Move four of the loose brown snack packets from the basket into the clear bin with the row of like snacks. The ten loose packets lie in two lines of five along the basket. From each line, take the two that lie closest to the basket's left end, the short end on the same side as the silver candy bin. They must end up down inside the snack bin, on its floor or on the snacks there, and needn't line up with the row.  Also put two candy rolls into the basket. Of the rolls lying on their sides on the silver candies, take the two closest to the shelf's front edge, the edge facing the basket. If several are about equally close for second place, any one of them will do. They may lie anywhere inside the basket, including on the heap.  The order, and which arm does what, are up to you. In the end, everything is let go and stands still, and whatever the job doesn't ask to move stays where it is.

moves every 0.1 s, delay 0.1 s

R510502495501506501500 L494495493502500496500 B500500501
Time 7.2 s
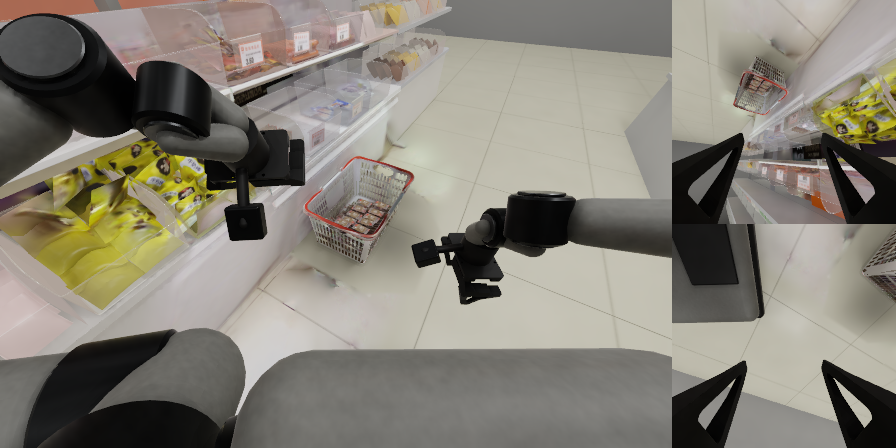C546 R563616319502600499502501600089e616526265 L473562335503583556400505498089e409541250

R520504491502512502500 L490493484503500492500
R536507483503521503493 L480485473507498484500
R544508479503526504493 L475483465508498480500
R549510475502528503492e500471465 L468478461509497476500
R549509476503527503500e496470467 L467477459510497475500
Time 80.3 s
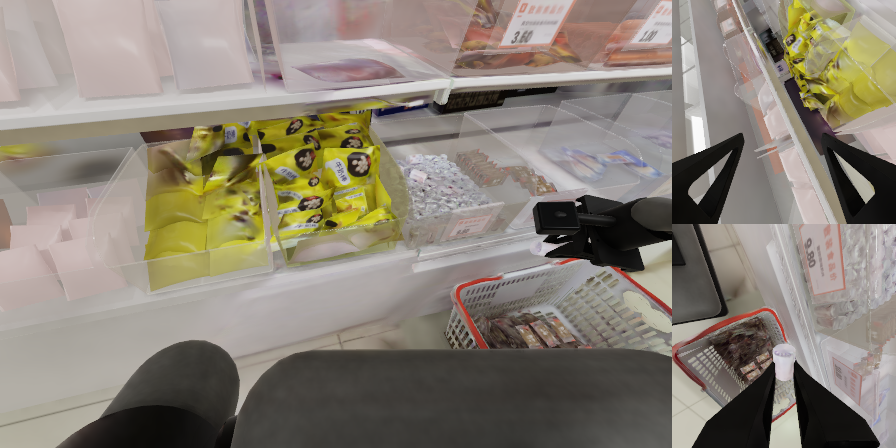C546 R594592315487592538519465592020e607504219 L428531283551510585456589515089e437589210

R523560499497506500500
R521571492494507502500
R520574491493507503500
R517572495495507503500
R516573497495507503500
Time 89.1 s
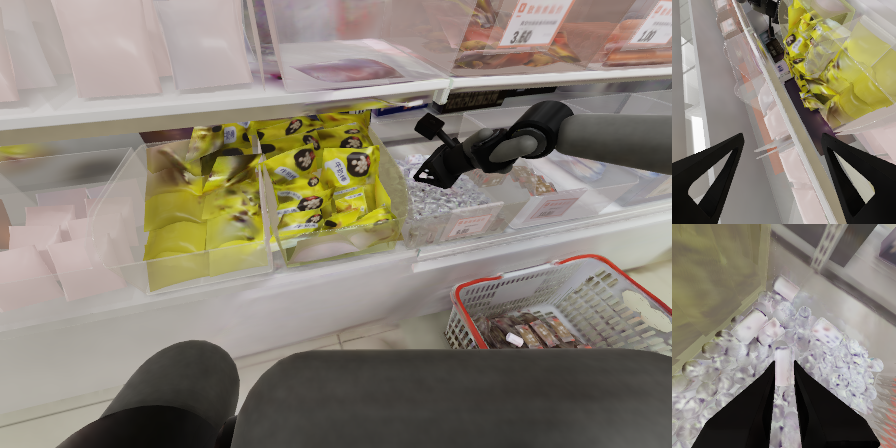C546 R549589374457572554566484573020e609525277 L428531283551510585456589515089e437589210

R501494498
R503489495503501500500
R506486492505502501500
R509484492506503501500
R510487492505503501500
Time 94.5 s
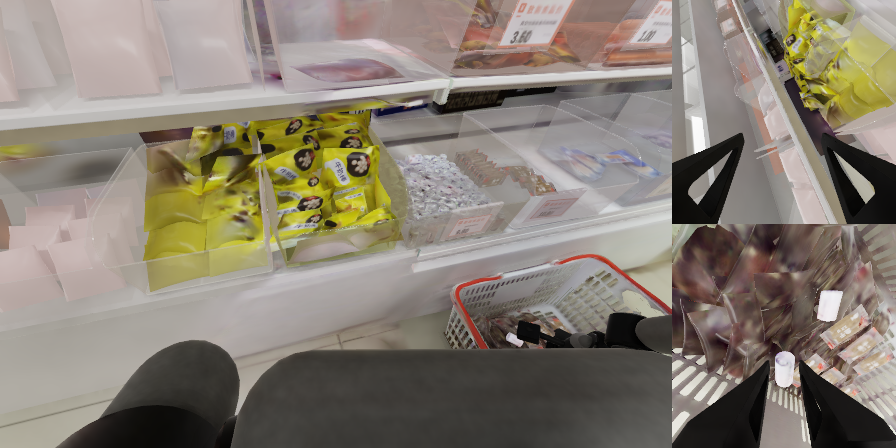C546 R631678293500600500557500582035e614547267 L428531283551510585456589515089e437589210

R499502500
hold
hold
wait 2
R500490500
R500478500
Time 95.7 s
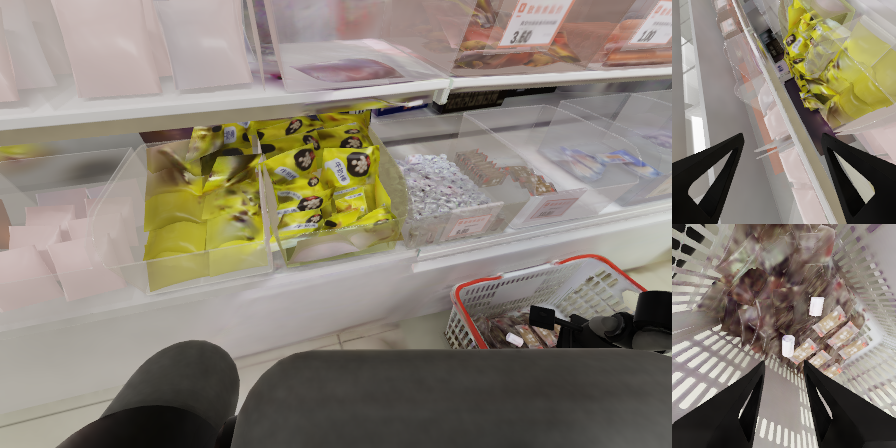C546 R627655294498600499557502582049e616528259 L428531283551510585456589515089e437589210

R506446510502500498513
R504464505501500499511
R503476503501500499505
R503489500
R502496499
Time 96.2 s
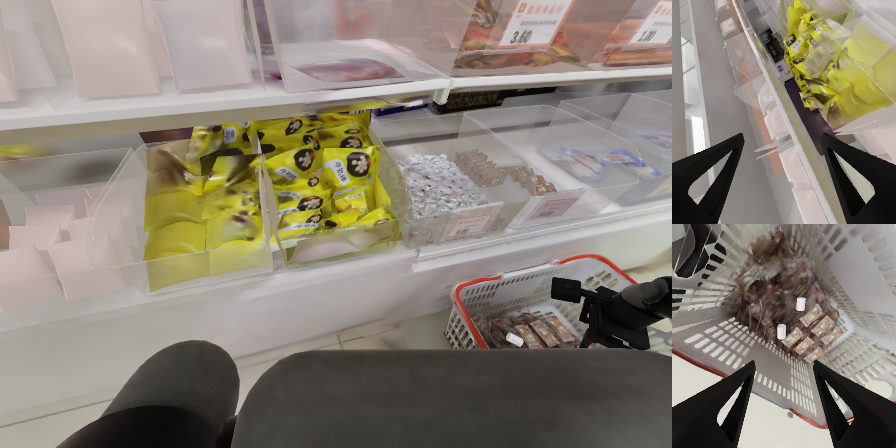C546 R628636298499600500557500582069e614515248 L428531283551510585456589515089e437589210

R503499499
R502499499
R502499499
hold
hold
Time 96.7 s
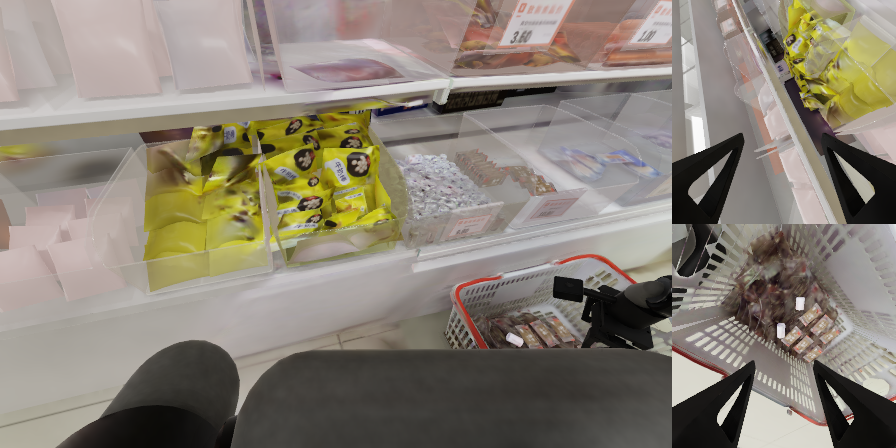C546 R628635298500600501557500582069e614514247 L428531283551510585456589515089e437589210

hold
hold
hold
hold
hold
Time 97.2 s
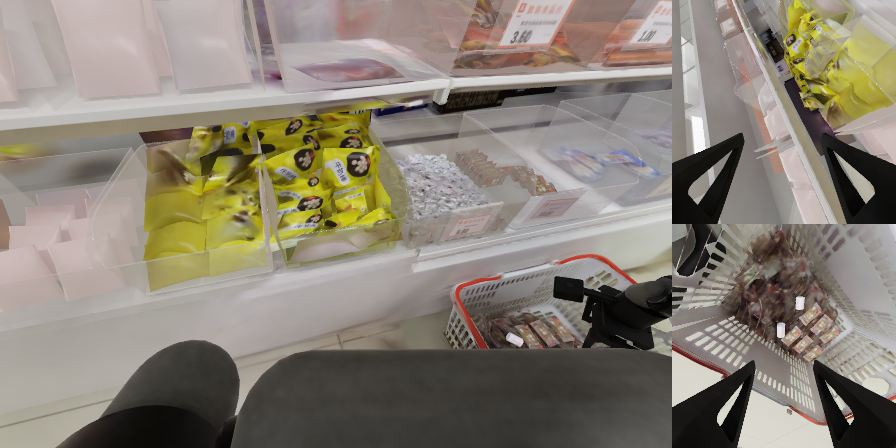C546 R629635297500600501557500582069e614514247 L428531283551510585456589515089e437589210

hold
hold
hold
hold
hold
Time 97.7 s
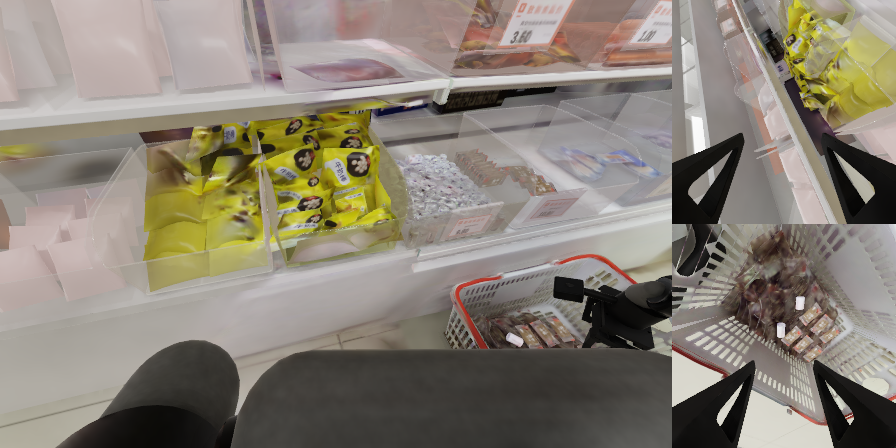C546 R629635297500600501557500582069e614514247 L428531283551510585456589515089e437589210

hold
hold
hold
hold
hold
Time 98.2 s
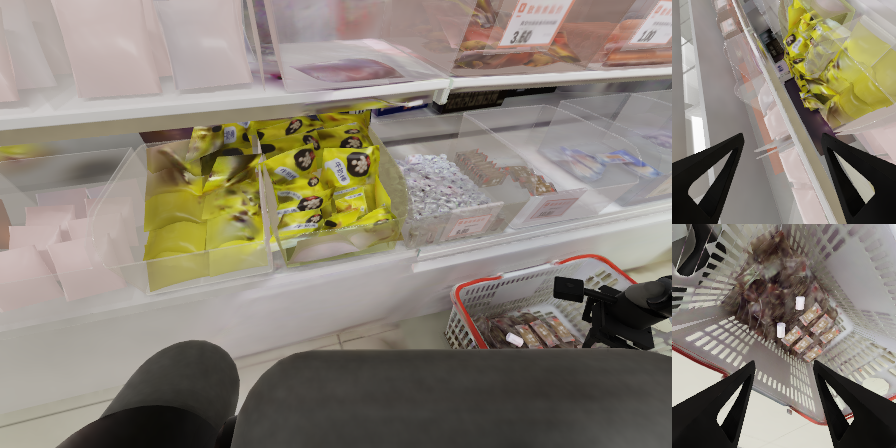C546 R629635297500600501557500582069e614514247 L428531283551510585456589515089e437589210

done
